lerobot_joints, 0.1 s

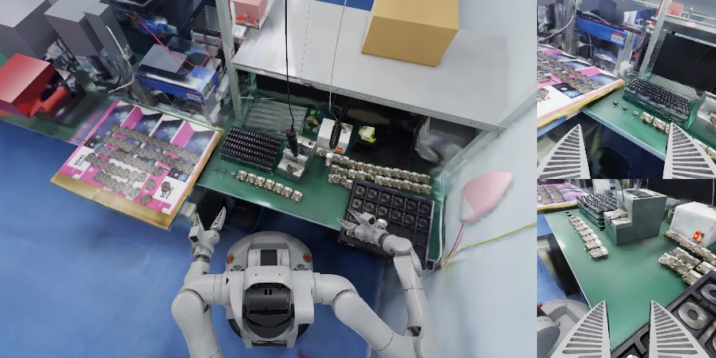R joints -136 -45 53 -127 40 -25 40, 371 -363 92, 64 44 -63, 58 -81 2, 61. L joints 140 -17 -10 -168 -16 31 -12, 359 260 177, 94 0 -35, 11 -95 29, 119. Camera -105 -6 1406, 46 0 -89, 0 -100 -1
{"right_j1.pos": -136.5, "right_j2.pos": -45.2, "right_j3.pos": 52.7, "right_j4.pos": -127.2, "right_j5.pos": 39.6, "right_j6.pos": -25.2, "right_j7.pos": 40.3, "right_grip.pos": 51, "left_j1.pos": 140.2, "left_j2.pos": -16.7, "left_j3.pos": -10.0, "left_j4.pos": -167.5, "left_j5.pos": -16.3, "left_j6.pos": 30.9, "left_j7.pos": -12.0, "left_grip.pos": 99}

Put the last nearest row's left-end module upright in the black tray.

{"right_j1.pos": -125.3, "right_j2.pos": -59.9, "right_j3.pos": 44.7, "right_j4.pos": -115.8, "right_j5.pos": 43.0, "right_j6.pos": -25.6, "right_j7.pos": 41.8, "right_grip.pos": 51, "left_j1.pos": 140.2, "left_j2.pos": -16.7, "left_j3.pos": -10.0, "left_j4.pos": -167.5, "left_j5.pos": -16.3, "left_j6.pos": 30.9, "left_j7.pos": -12.0, "left_grip.pos": 99}
